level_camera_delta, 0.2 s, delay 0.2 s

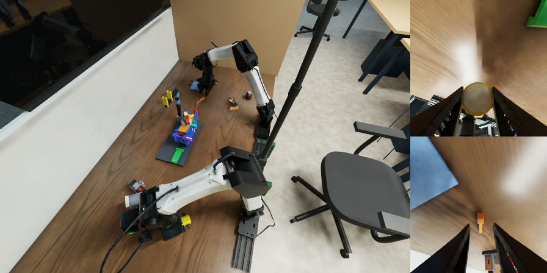R -5 740 942, -12 98 -15, 76 -1 -65, 39. L -103 693 142, 11 99 4, -38 1 92, 45. Camera 782, 0 79 62, 100 0 0

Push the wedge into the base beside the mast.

R499504500501500500501 L500496509499500503489
